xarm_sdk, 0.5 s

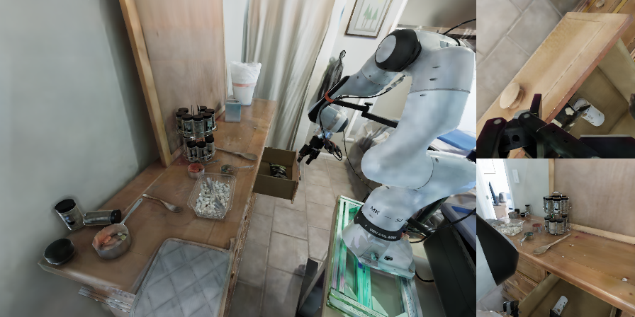R 306 -382 224, 27 35 -90, 46 77 44, 88. Camera 238 599 817, 37 -75 -55, -88 -47 6
arm.set_servo_cartesian([306.1, -381.6, 224.4, 153.7, 2.7, 147.8])
arm.set_gripper_position(850)

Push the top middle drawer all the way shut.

arm.set_servo_cartesian([263.0, -360.3, 162.4, 149.2, 22.3, 153.7])
